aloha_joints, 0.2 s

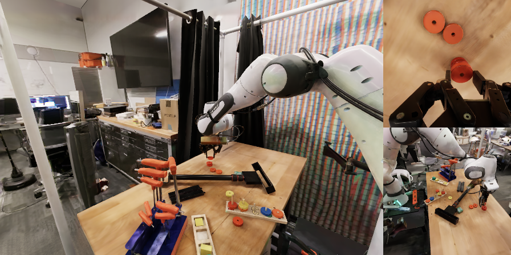R joints -10 35 -9 -97 -1 142 32, 682 -247 70, 12 -15 -98, 76 65 0, 35. Camera 140 457 474, 68 -69 -24, -71 -70 -2
[-0.183, 0.609, -0.163, -1.686, -0.018, 2.479, 0.562, 0.44]

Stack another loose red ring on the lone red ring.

[-0.194, 0.673, -0.161, -1.619, -0.016, 2.491, 0.552, 0.00]
